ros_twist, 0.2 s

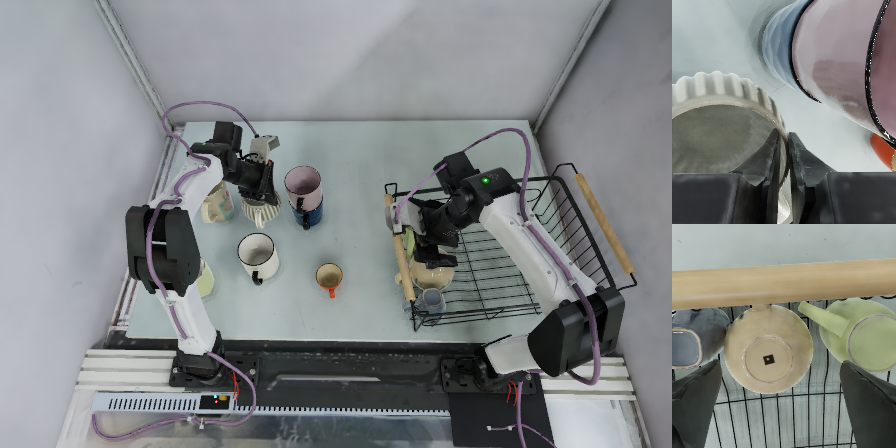R 234 -162 183, 2 48 -88, 99 10 7, 84. L 398 194 113, 29 -52 -80, -44 -82 38, 4. Camera -174 -3 966, 51 4 -86, 2 -100 -3

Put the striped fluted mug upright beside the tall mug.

right_twist: {linear: {x: -0.002, y: -0.001, z: -0.001}, angular: {x: -0.02, y: -0.01, z: 0.01}}
right_gripper: {position: 0.085}
left_twist: {linear: {x: -0.003, y: 0.002, z: -0.007}, angular: {x: -0.02, y: -0.01, z: 0.02}}
left_gripper: {position: 0.000}
